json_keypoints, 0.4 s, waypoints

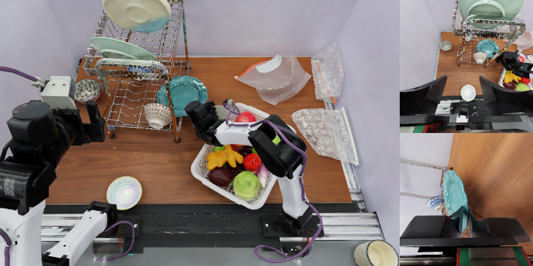R 434 18 73, 88 -3 -48, -44 -40 -80, 13. L 185 295 388, 91 0 -42, -1 -100 -1, 86. Camera -171 13 954, 49 -1 -87, 0 -100 1
{"right": {"points": [328.4, 20.9, 130.4, 441.3, 24.6, 86.6, 426.4, 11.1, 59.9]}, "left": {"points": [76.7, 295.6, 438.5, 184.9, 242.3, 387.1, 185.8, 347.9, 388.0]}}

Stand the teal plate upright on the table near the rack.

{"right": {"points": [331.6, 19.1, 156.5, 443.9, 20.8, 113.1, 435.7, 13.6, 96.3]}}
